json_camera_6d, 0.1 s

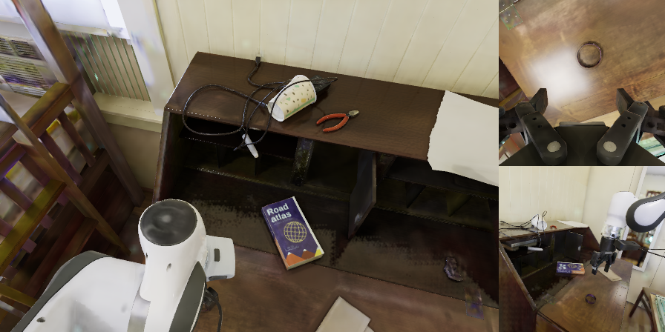R -127 257 679, -8 55 83, 77 56 -29, 82. Camera 866, 0 -59 -81
{"arm": {"position": [-0.127, 0.257, 0.679], "rotation": [0.630, -0.617, 0.472, 0.772, 0.564, -0.294], "gripper": 0.082}}

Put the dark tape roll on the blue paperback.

{"arm": {"position": [-0.120, 0.292, 0.742], "rotation": [0.695, -0.580, 0.425, 0.718, 0.577, -0.388], "gripper": 0.082}}
